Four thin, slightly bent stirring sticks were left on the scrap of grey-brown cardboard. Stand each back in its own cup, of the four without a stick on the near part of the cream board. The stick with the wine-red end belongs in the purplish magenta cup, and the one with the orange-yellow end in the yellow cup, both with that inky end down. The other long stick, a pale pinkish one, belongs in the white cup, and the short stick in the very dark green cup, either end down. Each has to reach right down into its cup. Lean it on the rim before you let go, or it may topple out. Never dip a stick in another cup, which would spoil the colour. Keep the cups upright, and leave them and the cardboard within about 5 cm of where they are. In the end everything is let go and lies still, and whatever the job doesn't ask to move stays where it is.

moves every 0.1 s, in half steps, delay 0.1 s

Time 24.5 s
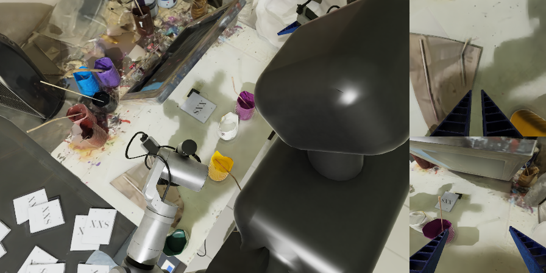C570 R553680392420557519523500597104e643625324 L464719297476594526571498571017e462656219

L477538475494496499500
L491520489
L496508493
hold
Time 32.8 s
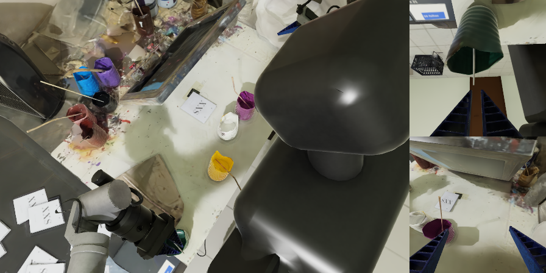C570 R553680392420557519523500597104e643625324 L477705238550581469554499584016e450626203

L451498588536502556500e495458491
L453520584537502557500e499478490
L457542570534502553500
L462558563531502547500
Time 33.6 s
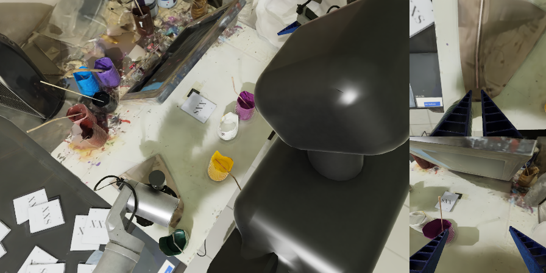C570 R553680392420557519523500597104e643625324 L458720267487599510555499584016e451628202

L494524505
L499508498e506514498
Le505510496
hold
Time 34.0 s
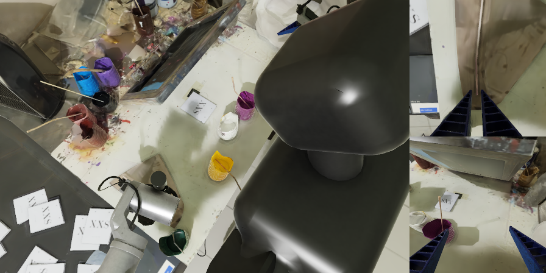C570 R553680392420557519523500597104e643625324 L457726267486599510554500584016e452633203

hold
hold
L498512501
L498524501
L497534497
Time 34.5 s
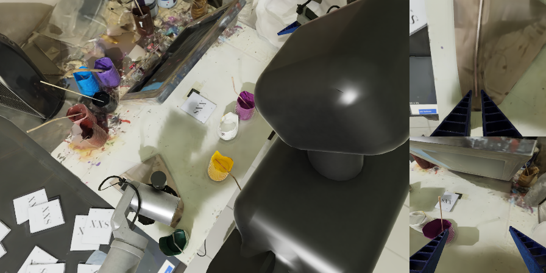C570 R553680392420557519523500597104e643625324 L457726268486598510554500584016e452634203

L497540497
L499536496
L502532496
L500522497
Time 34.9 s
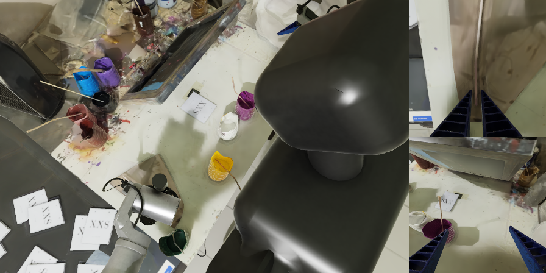C570 R553680392420557519523500597104e643625324 L456734268486598510554500584016e454638204

L500516497
L500510497
L500506497
L500504497500500500483
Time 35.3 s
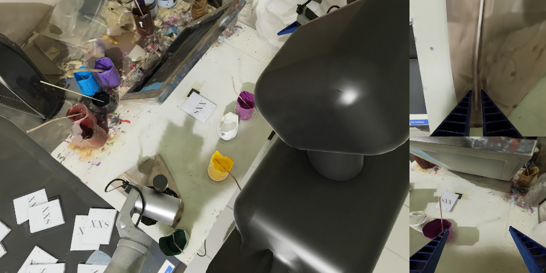C570 R553680392420557519523500597104e643625324 L456737268486598510554500584016e454639204

L502502499500500500483
L500502497498500501495
hold
hold
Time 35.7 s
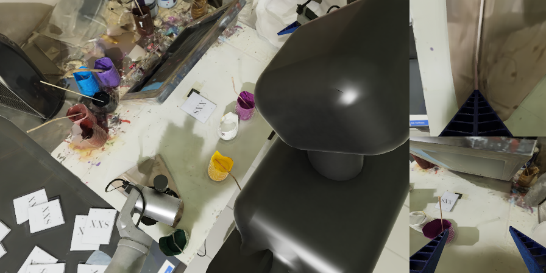C570 R553680392420557519523500597104e643625324 L456737268485598510555500584002e454639204

hold
L502486499
L502472499
L497438505
L495414507
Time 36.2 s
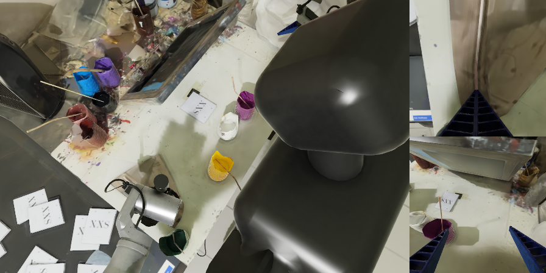C570 R553680392420557519523500597104e643625324 L457733267486599508554501584001e454637204

L495424509e494472487
L496446508e498484488
L500474503
L498490504
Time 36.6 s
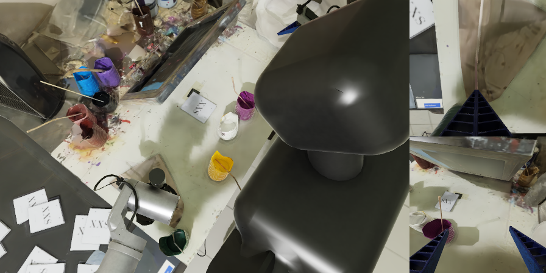C570 R553680392420557519523500597104e643625324 L457720267485599509554501584001e452632202

L498496504
L498496504
L498498504
L498498504
L497498503
L497498503
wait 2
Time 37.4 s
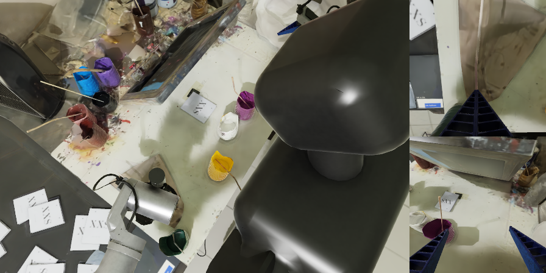C570 R553680392420557519523500597104e643625324 L457720267485598509554500584001e452632202

hold
L515488511500500497499
L529474523499500493499
L563450544499496477499
L586432559497490466499
L589422572498484457499
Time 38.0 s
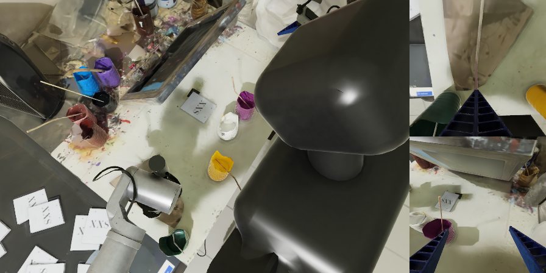C570 R553680392420557519523500597104e643625324 L467712273498600507552495585001e450632208

L593422574499482452499
L591424575500478448499e502522556
L594426575502476446499e508530548
L597430578502472446499
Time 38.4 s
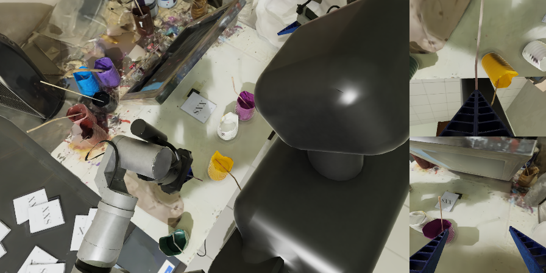C570 R553680392420557519523500597104e643625324 L488696289534594509534479592001e449635221

L599432579502470446499
L601438580503470448499
L601442580505470449499
L605450582504472455499
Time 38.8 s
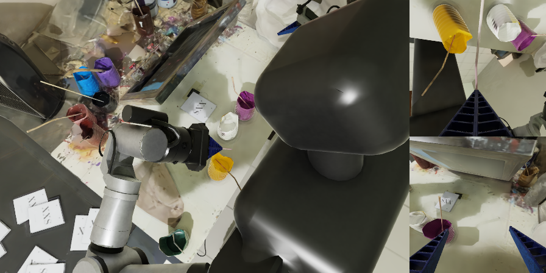C570 R553680392420557519523500597104e643625324 L510681306564574522503469595001e453643229

L606458583502474459499
L601474574503482469499e550558544
L591490565502488477499e553550547
L564498546500492487499
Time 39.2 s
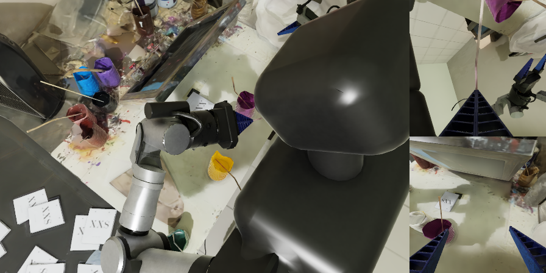C570 R553680392420557519523500597104e643625324 L531673323576554536479468592001e461653237

L540506526
L519504513
L505502503
hold
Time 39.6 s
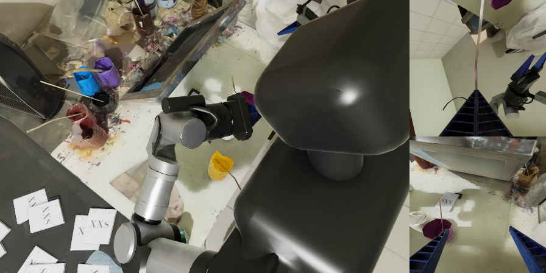C570 R553680392420557519523500597104e643625324 L539673329577552538475469592001e465656242

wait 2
L497512500
L494522502
L488542505
L487554506
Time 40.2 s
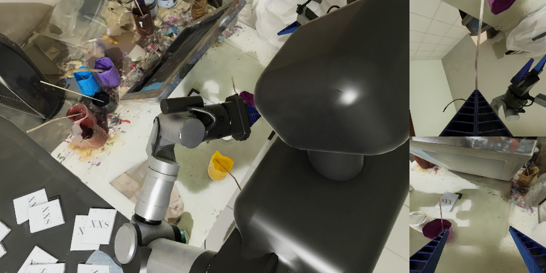C570 R553680392420557519523500597104e643625324 L538675329576552538476469592001e466657242

L485558504
L485556504
L487550506
L491542505
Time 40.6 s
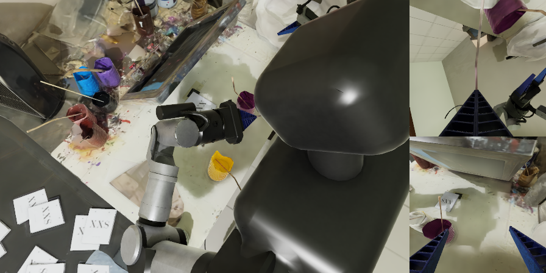C570 R553680392420557519523500597104e643625324 L535687330576552538476469592001e468659240

L494530502
L496522501
L498512501
L499510498
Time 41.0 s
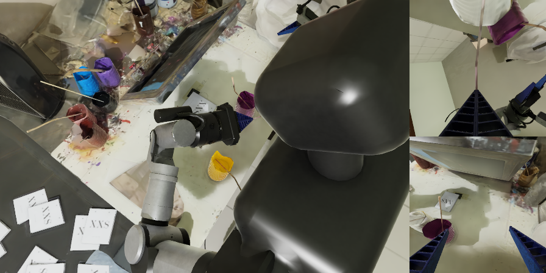C570 R553680392420557519523500597104e643625324 L533693331577552538475469592001e470661240

L500508497499500498517
L500508497499500498517
L500504497499500498511
hold
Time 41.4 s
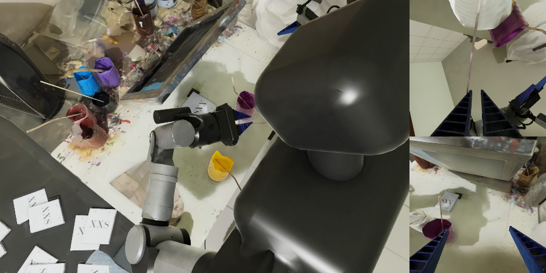C570 R553680392420557519523500597104e643625324 L532694331577552538475469592016e470661240

hold
hold
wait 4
L486486493
L472472485
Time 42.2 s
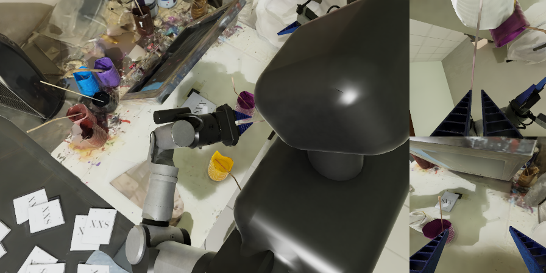C570 R553680392420557519523500597104e643625324 L532694331577551538475470592017e469661239

L433462460
L406456438
L390474425501498502521
L392488418501500502521
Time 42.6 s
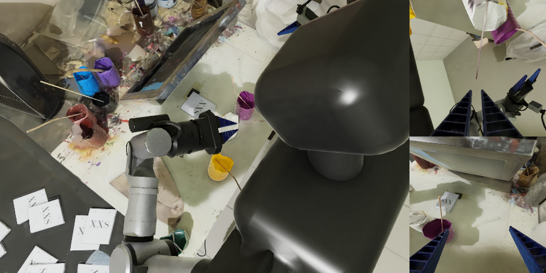C570 R553680392420557519523500597104e643625324 L517687321577551537475470592022e463657230

L402506423500498503538
L408514433498498501528
L436514452499498498519
L458510472500498500507e503502482
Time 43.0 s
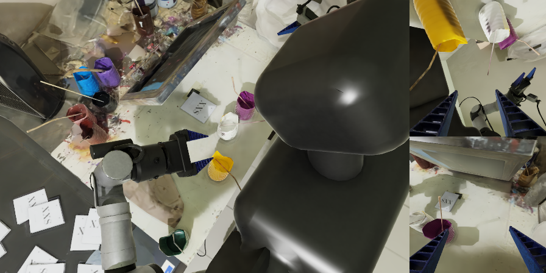C570 R553680392420557519523500597104e643625324 L498687305577551537476469592064e460652218

L484506487e505506493
L494502499
hold
hold
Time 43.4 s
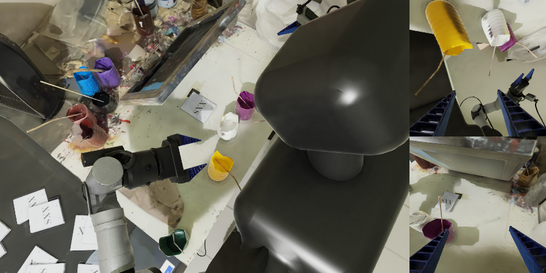C570 R553680392420557519523500597104e643625324 L495688303577551538476469592069e460653216

hold
hold
hold
hold
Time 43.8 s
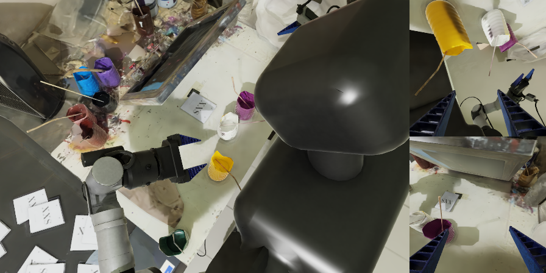C570 R553680392420557519523500597104e643625324 L495688303577551538476469592069e460653216

hold
hold
hold
hold
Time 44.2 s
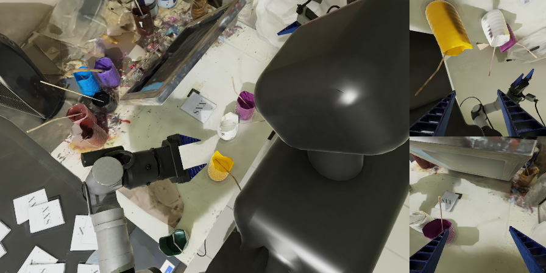C570 R553680392420557519523500597104e643625324 L495688303577551538476469592069e460653216

hold
hold
hold
hold
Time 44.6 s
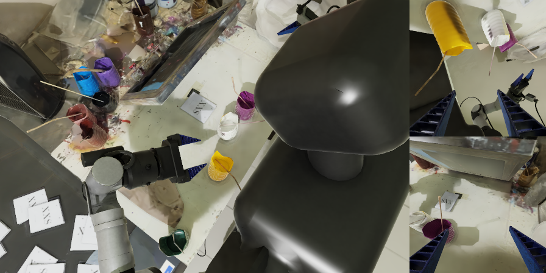C570 R553680392420557519523500597104e643625324 L495688303577551538476469592069e460653216

done
